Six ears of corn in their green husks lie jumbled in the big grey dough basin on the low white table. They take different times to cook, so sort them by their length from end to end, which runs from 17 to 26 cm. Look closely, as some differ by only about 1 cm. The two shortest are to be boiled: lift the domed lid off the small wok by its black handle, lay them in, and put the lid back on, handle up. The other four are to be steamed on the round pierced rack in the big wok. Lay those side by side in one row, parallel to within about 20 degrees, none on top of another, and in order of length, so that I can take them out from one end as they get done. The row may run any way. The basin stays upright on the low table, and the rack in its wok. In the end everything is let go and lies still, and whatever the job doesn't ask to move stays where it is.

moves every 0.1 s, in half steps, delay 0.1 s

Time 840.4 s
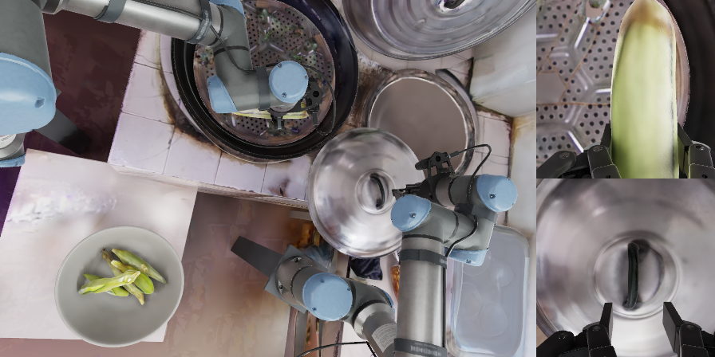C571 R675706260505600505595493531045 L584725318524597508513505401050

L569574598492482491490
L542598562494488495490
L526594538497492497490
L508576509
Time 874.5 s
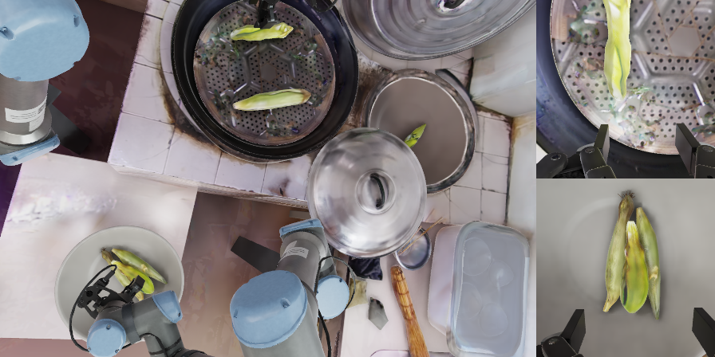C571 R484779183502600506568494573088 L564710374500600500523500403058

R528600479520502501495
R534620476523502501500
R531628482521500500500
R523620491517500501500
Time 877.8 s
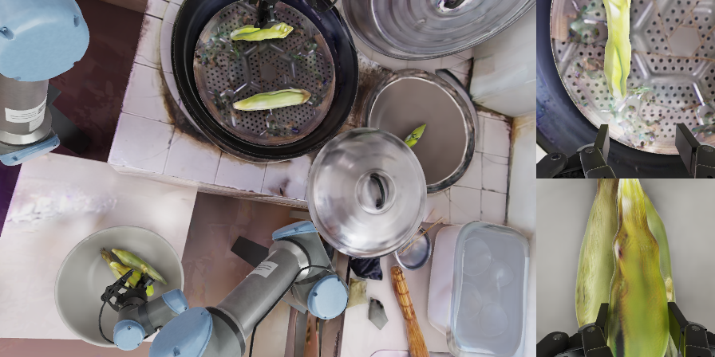C571 R491815182501597523569483571050 L564710374500600500523500403058

R499392502
R504380508
R509380518
R512400523
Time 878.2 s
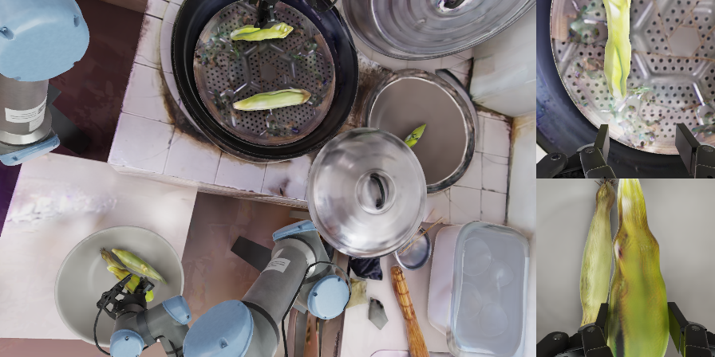C571 R492794184501597523569483571050 L564710374500600500523500403058

R513418524
R508458515
R505482507
hold
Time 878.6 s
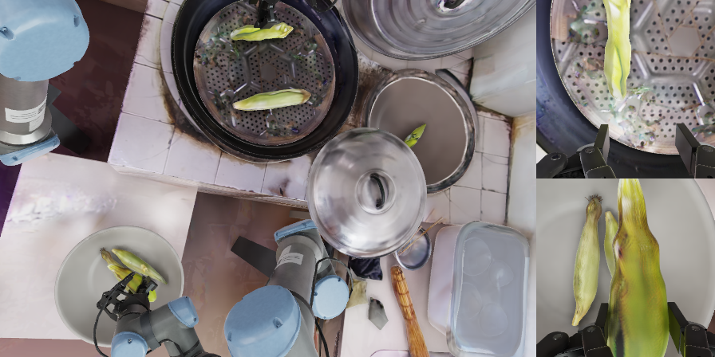C571 R493783187501597523569483571050 L564710374500600500523500403058

hold
R511474512500506500490
R522446524499510502490
R538404542497516503490
R545384552496518505490
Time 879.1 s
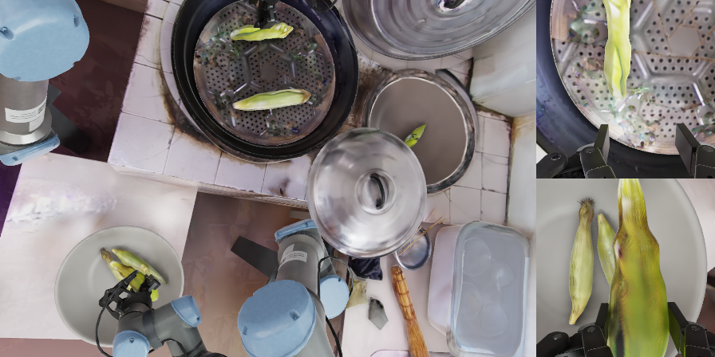C571 R497775190501597522572484567050 L564710374500600500523500403058

R553368558498522506490
R555368559498522506490
R558370562498524506490
R561374567496524505490
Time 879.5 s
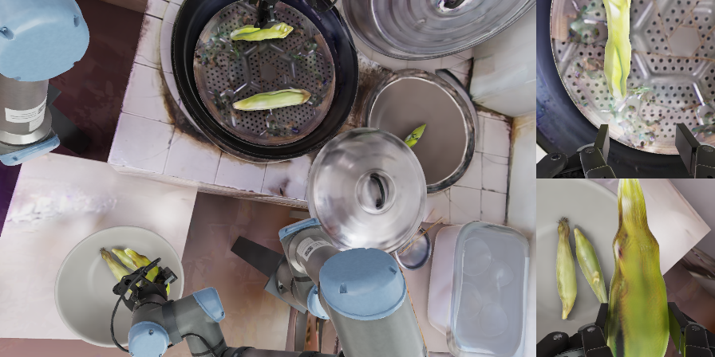C571 R506751201501598521581487557050 L564710374500600500523500403058

R567382573496524505490
R570386578496524505490
R578398584496524505490
R582404588496526505490
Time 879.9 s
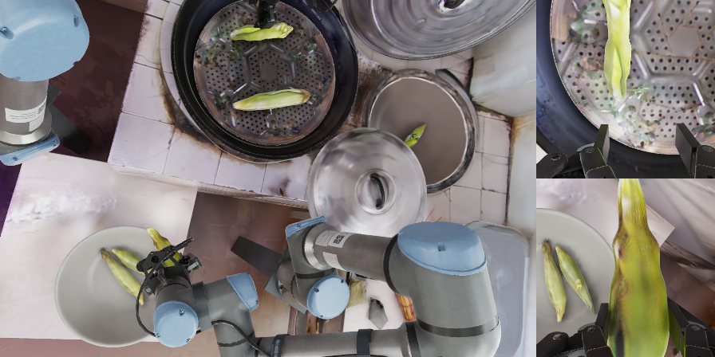C571 R519730215501598518590491543050 L564710374500600500523500403058

R589422596496524505490
R592434602498524506490
R598460610496524505490 L488502471500504500500
R603476611497524503490 L476504445501508498500
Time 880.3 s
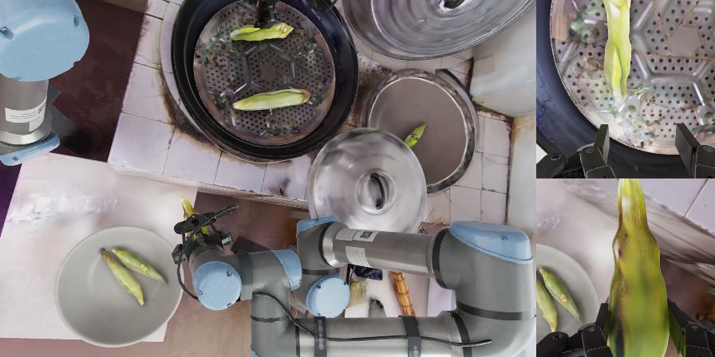C571 R534719231501599516595494531050 L564710374500600499523500403058

R610492609497524503490 L458508401503514500500
R613496604497522503490 L449508381502518501500
R620500597496522505490 L442512361502520501500
R625500591497522503490 L440510360500520500500
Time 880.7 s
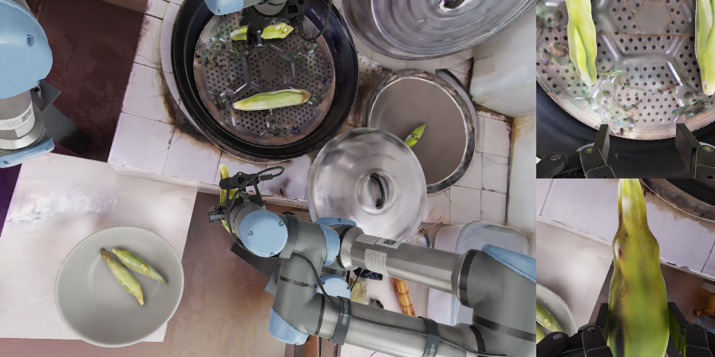C571 R554717251501599514599496517050 L556711356499600500514500401058

R630500582497524503490 L440512357502520501500
R633500579497524503490 L440510357502522501500
R636502571496524505490 L440512357502522501500
R640502567497522503490 L439512356500520500500
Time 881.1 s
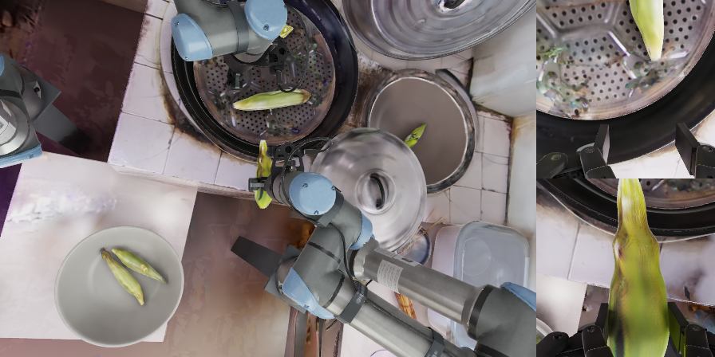C571 R577717267501599513600499502050 L545714330499600501500501400058

R643502561496522502490 L439512356502520501500
R642500558496522502490 L439512356502520501500
R642498555497522503490 L440512357502522501500
R645498552497522503490 L439514359502520501500
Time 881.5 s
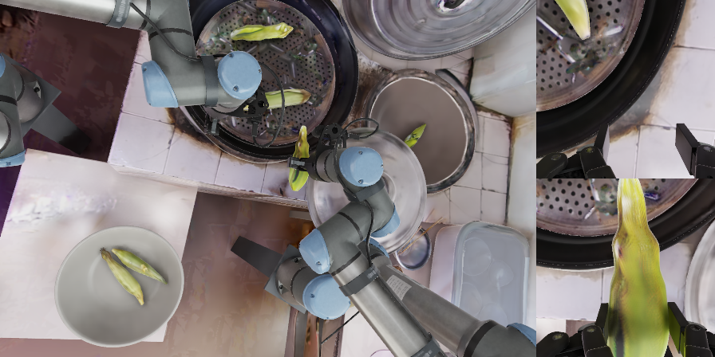C571 R607717279501600510599500486050 L533716300498600502486502401058

R646498551497522503490 L440514357502522501500
R646500551497522503490 L439514359502520501500
R646500551499522502490 L440512357500522500500
R646500551499522502490 L437512358500520500500
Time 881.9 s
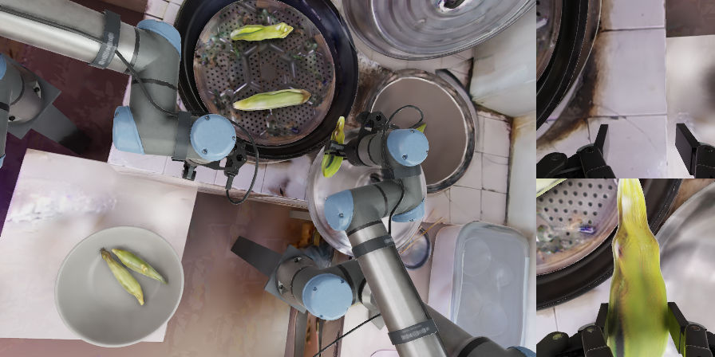C571 R630717287501600508597501474050 L523719277497600503474502403058

R646500551496524502490 L439514356502522501500
R644500549496522502490 L439520356500520503500
R644500549496522502490 L442526359500522503500
R646500548499522502490 L442532361500522503500
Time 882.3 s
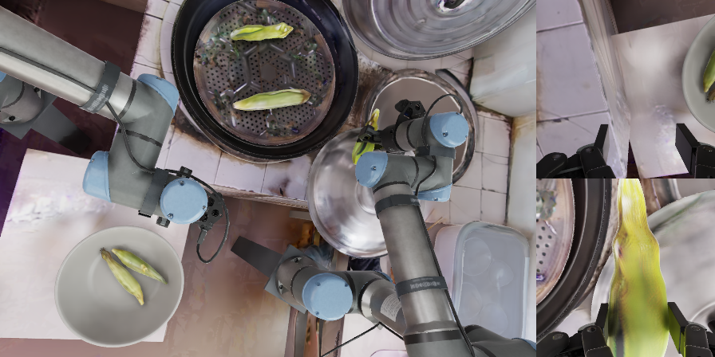C571 R660717297501600506591501459050 L511722248497600504460502409058

R646500551499524502490 L443546363502522501513
R646500551499522502490 L446554365502522501513
R646500551496522502490 L447568371500522500513
R647502549496522502490 L449576375500524503500
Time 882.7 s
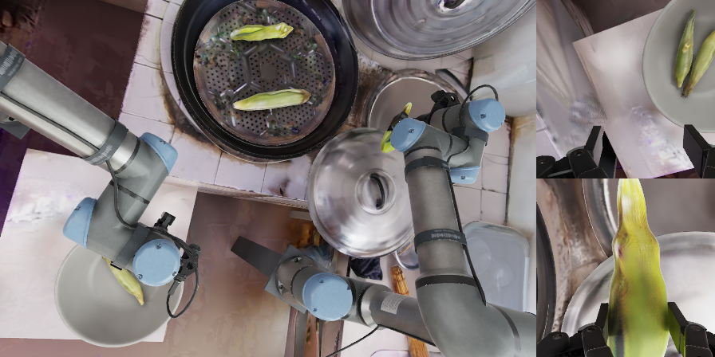C571 R684717305501600505585501447050 L502730226496600505448502414071

R647502549496522502490 L451590382500524503500
R647502549497522500490 L454596387500524503500
R643518548497522500490 L456608397500522503500
R639534547497522500490 L458614401500522503500
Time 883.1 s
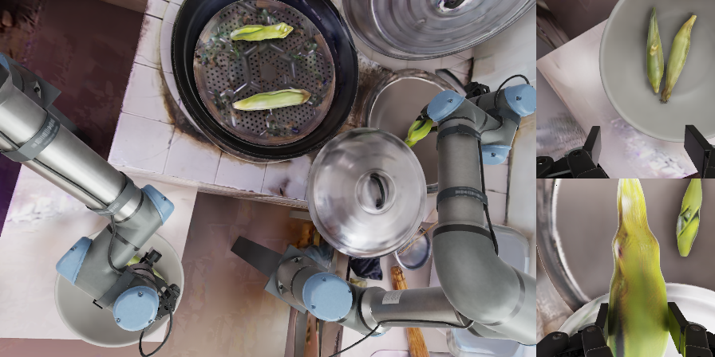C571 R714717316501600502576501435050 L492749203496600506435501424071

R612578538499518502490 L463622411500522503500
R589610528499514502490 L466626416499522502500
R545642515500508500490 L468630423500520503500
R522648508 L467630425500520503500
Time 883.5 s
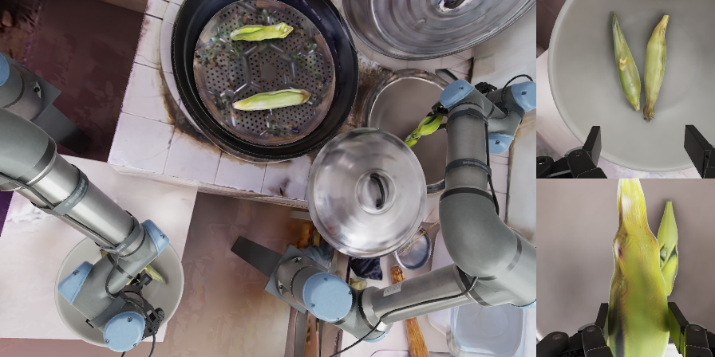C571 R732735321501600501569500428050 L485772187495600506425500434071

R502640501 L472608437502518501500
R500626500 L477590449500514500500
R498594499 L489548472500508500500
R498572499 L496522489
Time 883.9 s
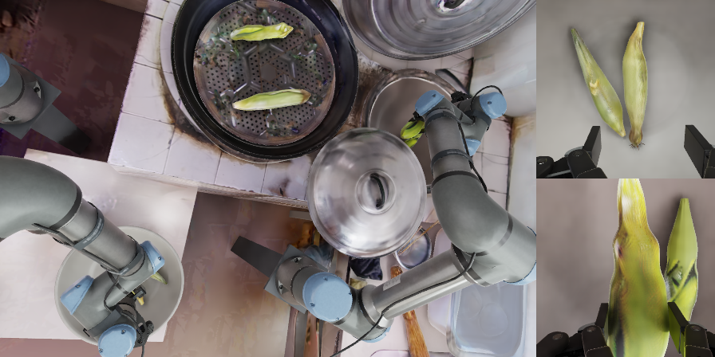C571 R732756322501600502569500427050 L481788178495600507420500441071

R500550500
R500544500
R498534499
R498528499
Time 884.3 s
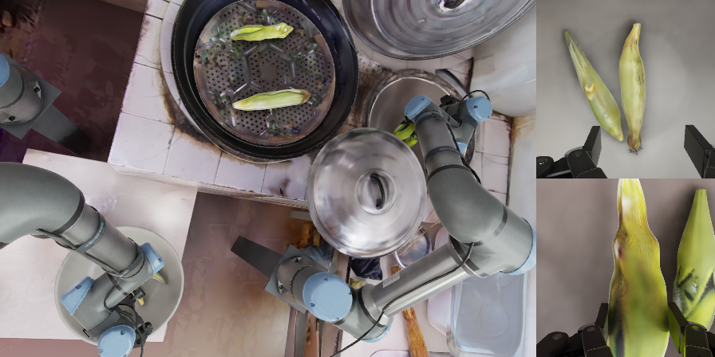C571 R732766322501600502569500427050 L481789177495600507419500441071

R498516499499500502514
R500510500499500502514
R500502500500500500514
R500502500500500500507
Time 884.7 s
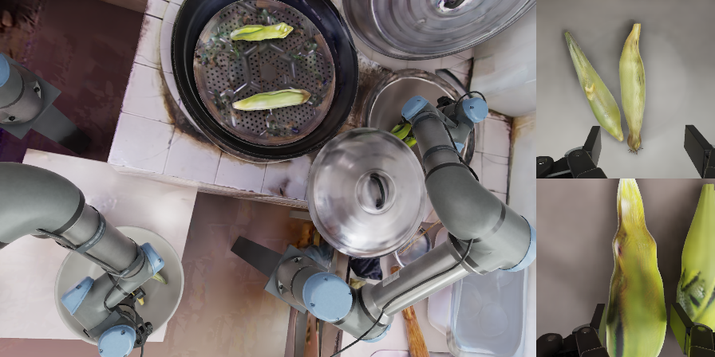C571 R732768322501600501569500427064 L481789177495600507419500441071

R498470499
R500436500
R500392500
R500372503
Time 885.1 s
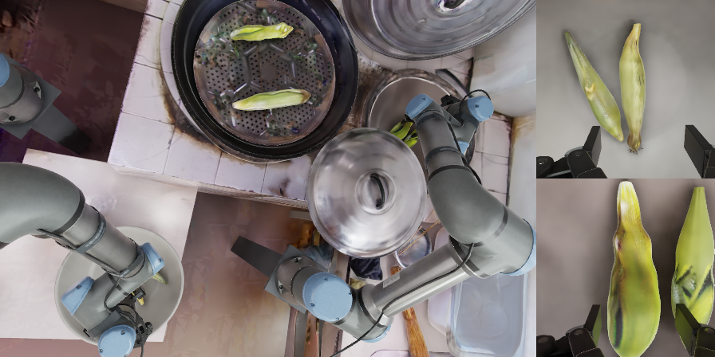C571 R732759321501600501569500427064 L481789177495600507419500441071

R500378503
R500398503
R500444500
R500474500
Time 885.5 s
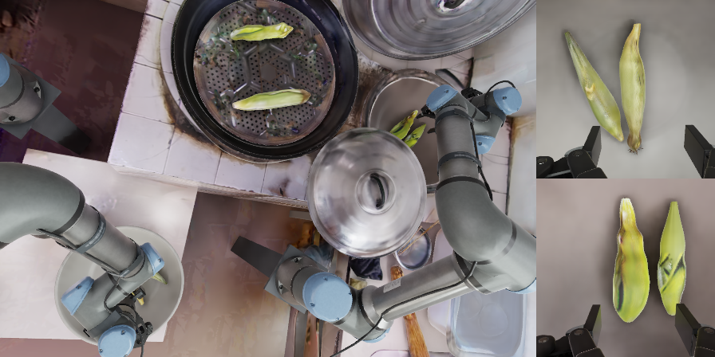C571 R732740321501600501569500427064 L481789177495600507419500441071

hold
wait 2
R500470500 L500530500498498499500
R498440499 L501558498
R491400489500494500500 L501604498497494497500
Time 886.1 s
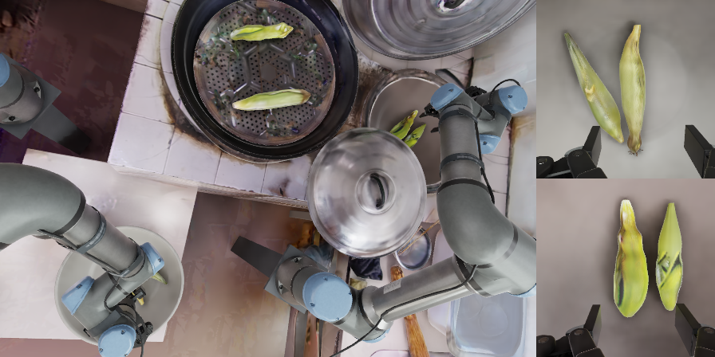C571 R732738321501600501569500427064 L481791177495600506419500441071

R480382480501488498500 L498624499497494497500
R458382457501474498485 L498630499495494496500
R440396441500466497485 L497620500
R419432416500456497486 L497598503
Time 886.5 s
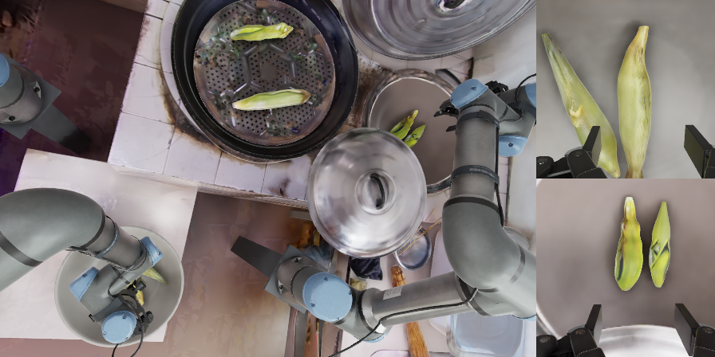C571 R727718316501600502576500435056 L482812177497600504421500438071

R412454406500450497500 L497580503
R405482398500446497500 L497558503
R404490400500446497500 L499548502
R404498397501446496500 L497542503
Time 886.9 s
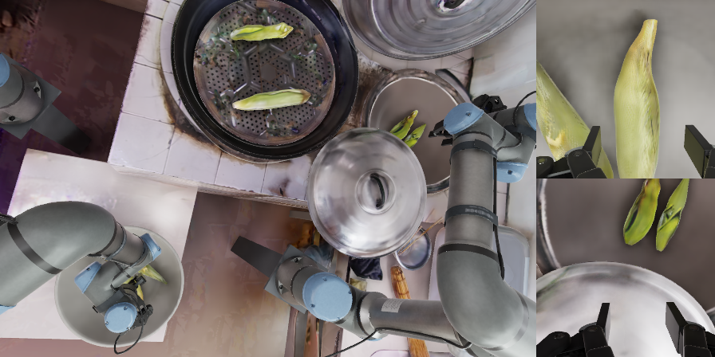C571 R711710299502600502592499461049 L481826177497600504421500438071

R404498397501446496500 L499542502
R404498397501444496500 L497534503
R404500400500444497500 L499526502
R407498400500446497500 L499516502
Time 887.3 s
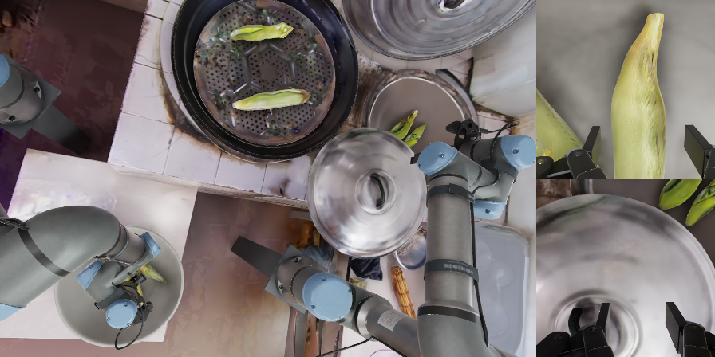C571 R694709280504600504600496495049 L481833177497600504421500438071

R408500404498448496500 L499512502
R424498420498458496500 L499506502
R438500434498466496500 L499504502
R467500464498482499500
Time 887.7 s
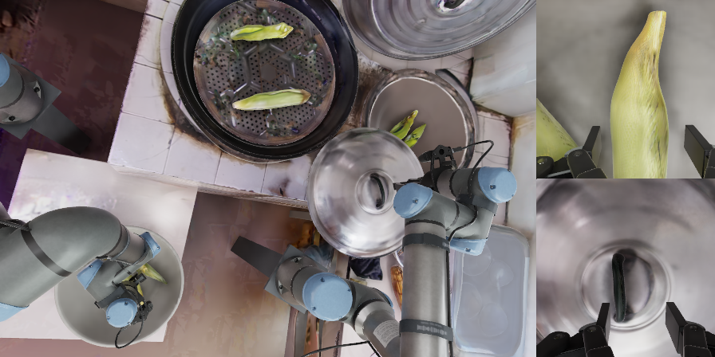C571 R677709262505600505596494527049 L481834177497600504421500438071

R486502486500492500500
hold
hold
hold
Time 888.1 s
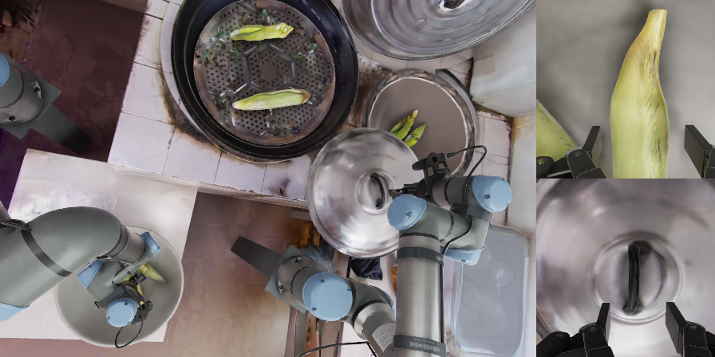C571 R675709260505600505595494531049 L481834177497600504421500438071

hold
R502526501 L500500500500498500460
R502552504 L500500500500498500460
R503576503500504500500 L500498500500500500460
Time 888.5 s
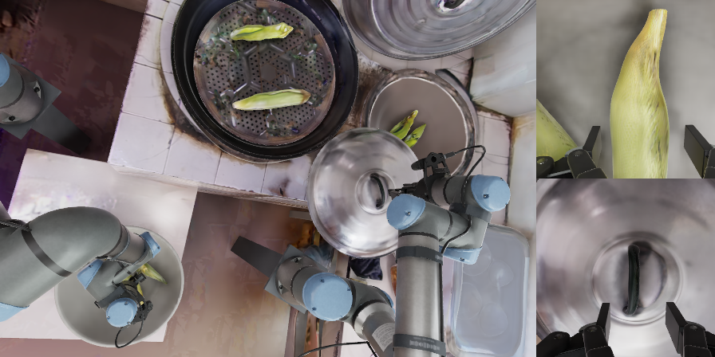C571 R675713260505600505595494531049 L481834177497600504422500438056

R505578504 L500498500500500500460
R503566503 L500496500500500500460
R503552503 L498496499500500500460
R502540501 L500474500500500500460
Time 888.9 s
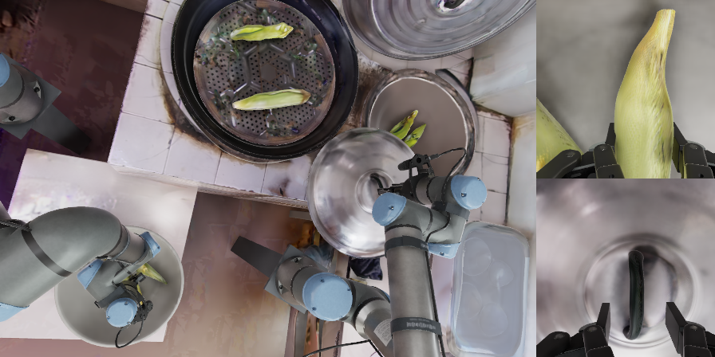C571 R676725261505600505596494529049 L481834178497600504422500438043

R503542503 L500452500
R502542501 L501426498
R503542500 L500418497
R503526500500502500495 L501392498
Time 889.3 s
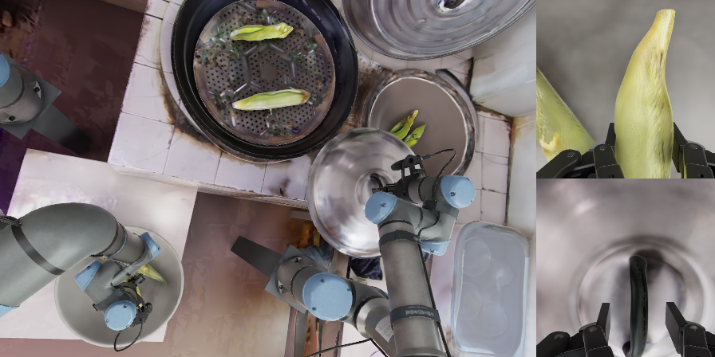C571 R676733261505600505596494529049 L481824178497600504422500438043

R503510500500502500495 L501372498
R500498500500502500460 L505360507
R500496500500500500460 L511362515
R500496500500500500460 L515384523
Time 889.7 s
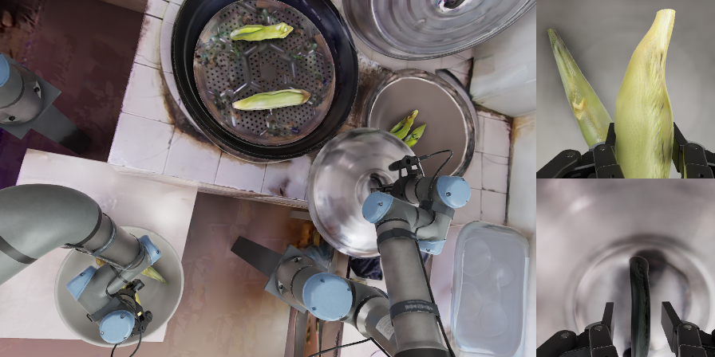C571 R676734261505600505596494528025 L481801179497600504422500438043

R499494502500500500475 L515404523
R499496502500500500484 L508450515
R500496503500500500484 L505478507
R500498503501500498484
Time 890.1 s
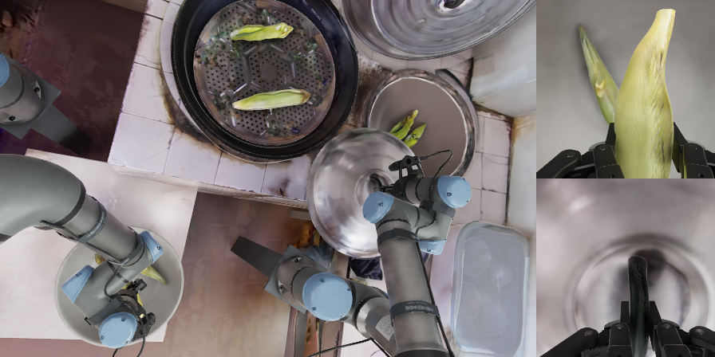C571 R676734261505600504596494528017 L483789182497600504422500438043

hold
hold
hold
hold
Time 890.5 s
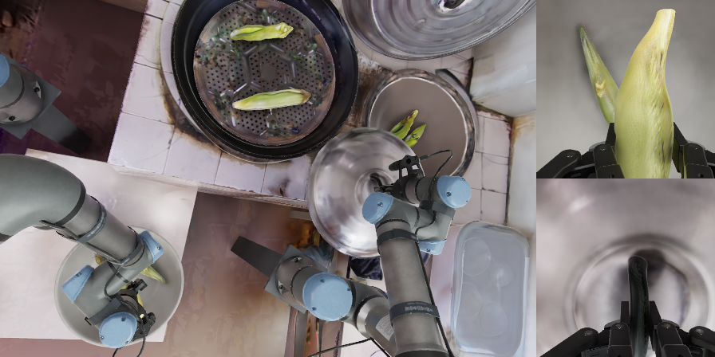C571 R676733261505600505596494528017 L483789182497600504422500438043

R500470500 L510472513500496500490
R500440500 L518444528500492500490
R512418513 L532402548500484500490
R525422524 L537384558498480499490
R555450552499498502490 L545370567498478499490
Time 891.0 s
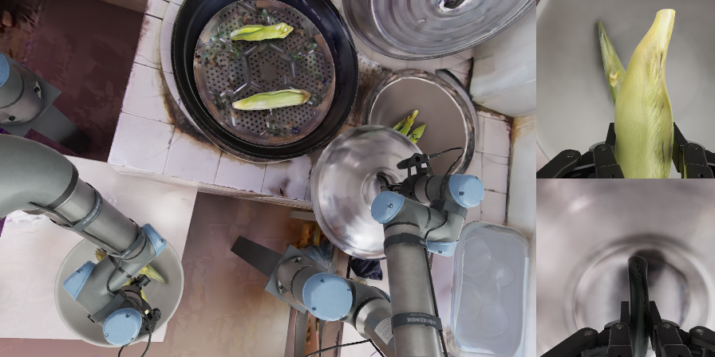C571 R678721263505600505596494528017 L488775189497600504427500432043

R574478571 L545370570498478499490
R592500589497498503490 L550372577500478500490
R593500592 L552378581500476500490
R596500594497500503490 L558388589500476500490
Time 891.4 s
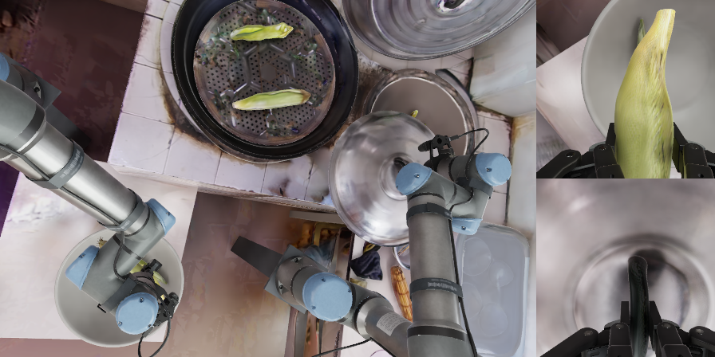C571 R691718276504600504595495529017 L496755201497600503436500423043

R595502592 L563396596498476499490
R597502593497500503490 L568408605498476499490
R597502593497498503490 L569416611500476500490
R596502594 L573432617500474500490
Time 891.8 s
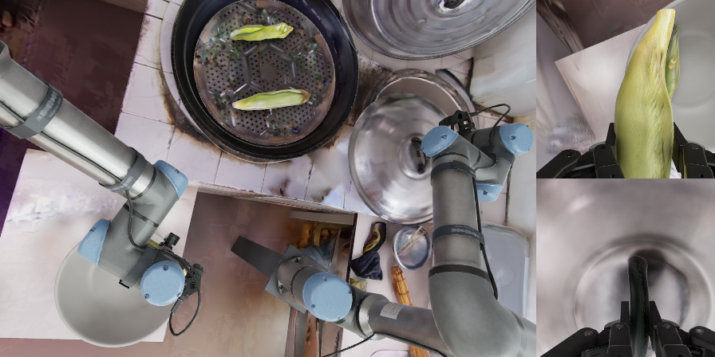C571 R710718295502600502595497530017 L509735221497600502450500413043

R597502593497498503490 L578440619500474500490
R592502589 L584456624500476497490
R591502585497500503490 L583466625500478500490
R571506568 L584478629498478499490
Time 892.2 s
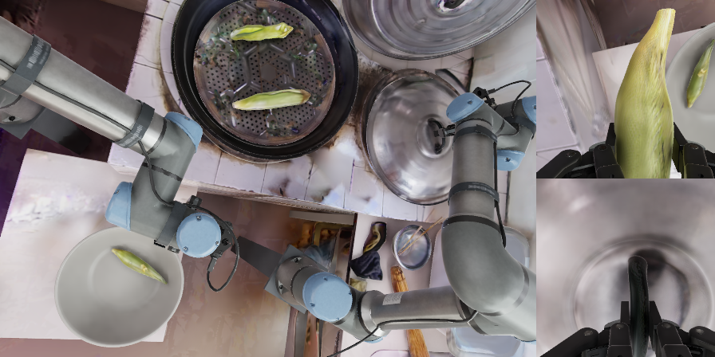C571 R725718310501600501595499531017 L522727241497600502463501407043

R555512552 L583486628500478500490
R534524531 L583492628500478497490
R527532523499500502490 L586496628501478498490
R514542512 L586500631500478500490
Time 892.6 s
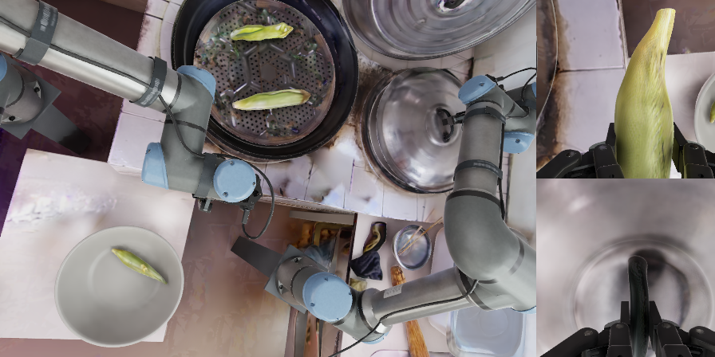C571 R735722319500600500595500531017 L539724268498600501478501403043

R509544508 L587500629500478500490
R502540501 L584500629500478500490
R503530500 L584500629500478500490
R501518498500500500528 L584500629500478500490
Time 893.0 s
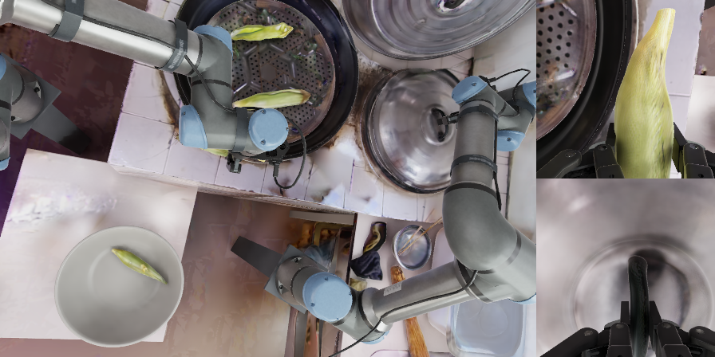C571 R736728321500600500595500531017 L555724291497600501492501400043

R501512498500500500528 L584500629500478500490
R500506497500500500528 L584500629500478500490
R500506497498500499516 L586500631499478502490
R500504497 L584500629498478499490
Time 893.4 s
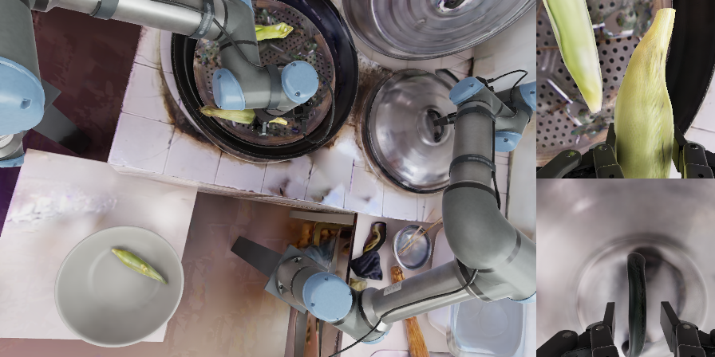C571 R736729321500600500595500531042 L568724312497600501504501400043

L584500629498478499490
L583506628500478500490
L584512629499480502490
L576546614500482500490
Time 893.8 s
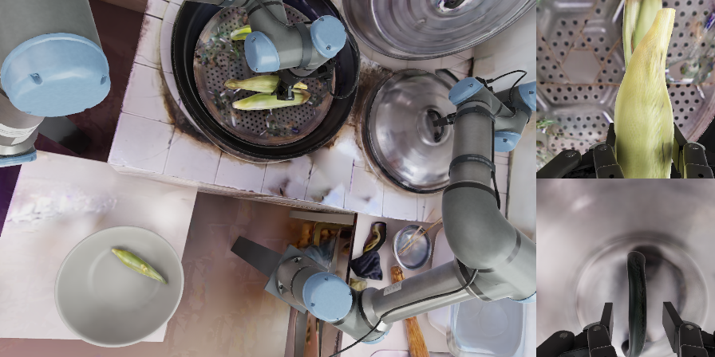C571 R737730320500600500595500531044 L584725336498600500518500402043

L568574605500482500490
L544600566500488500490
L528600542500492500490
L508582509
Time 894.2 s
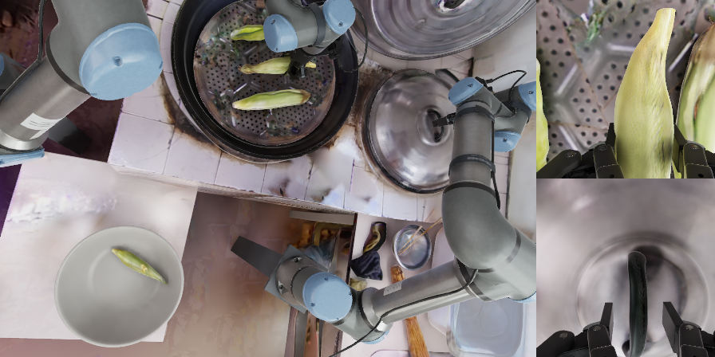C571 R736730320500600500595500531044 L595738353498600500527500404043

L503562503
L498544499
L498542499
L500534500
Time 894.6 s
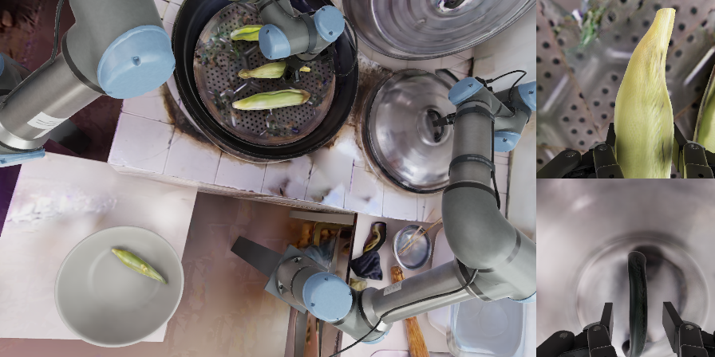C571 R736730320500600500595500531044 L595749354498600500528500404043

L500528500
L500516500500500500514
L498510499500500500514
L498504499499500502514
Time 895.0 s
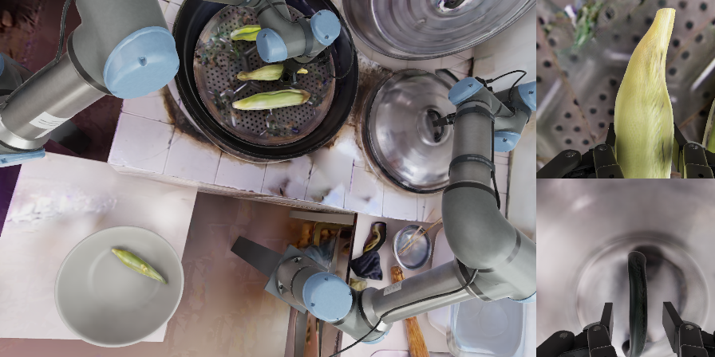C571 R736730320500600500595500531044 L595753354498600500528500404046

L498504499499500502511
hold
hold
hold
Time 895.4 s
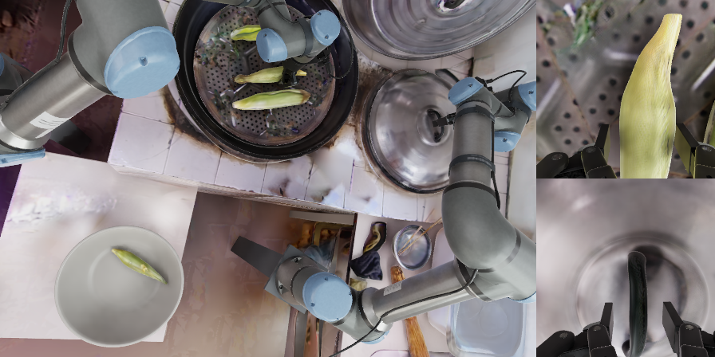C571 R736730320500600500595500531044 L595754354497600499528500404057

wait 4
R500470500500500500540 L500466500
R500442500500500500540 L500434500
R502400501502500501540 L495386488501502498500
R502384501502500501529 L488364477
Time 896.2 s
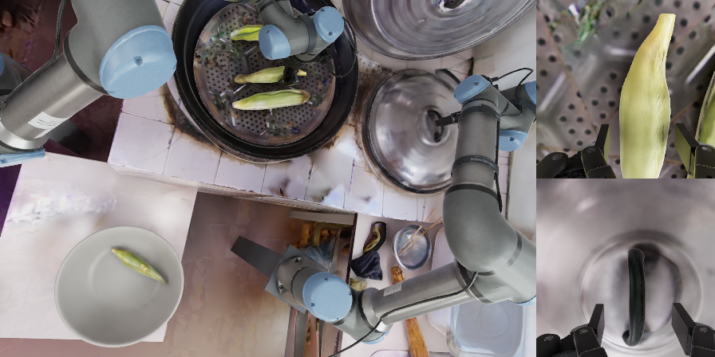C571 R736721320500600500595500531072 L594745353497600499528500404057

R500388500500500500516 L464372441501508496500
R501406498 L446394412501512496500
R501448498 L424440383498516496500
R500476503 L420468375498516496500
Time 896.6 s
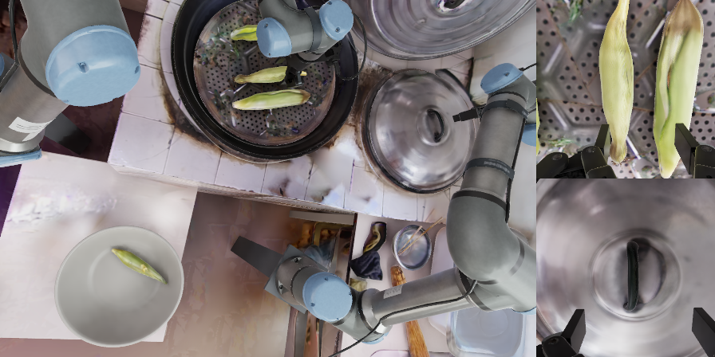C571 R736703320500600500595500531087 L586726339498600499521500402057

L416492371498516496500
L417494369501518496500
L416494371501516496500
L414494369501516496500
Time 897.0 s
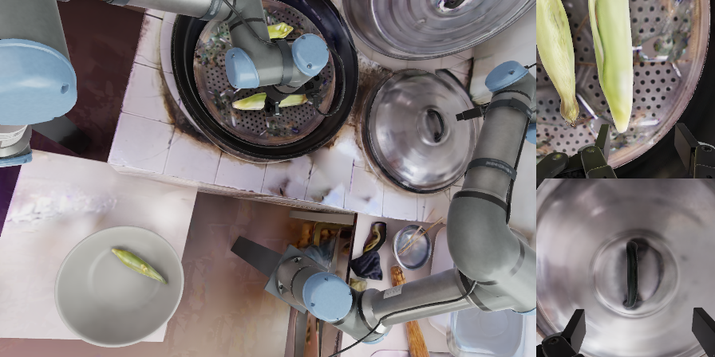C571 R736703320500600500595500531087 L572725319500600499512499401057

L416494371501516496500
L417496369501518496500
L416496371501518496500
L416496371500516494500
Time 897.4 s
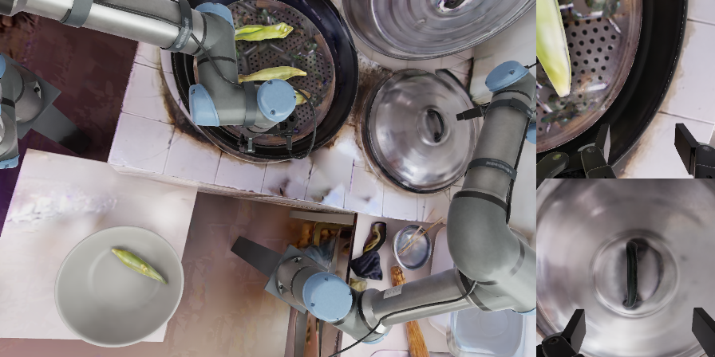C571 R736703320500600500595500531087 L556725295502600499501499400057

L416496371500516494500
L416496371501516496500
L414498369501516496500
L414500372501516496500
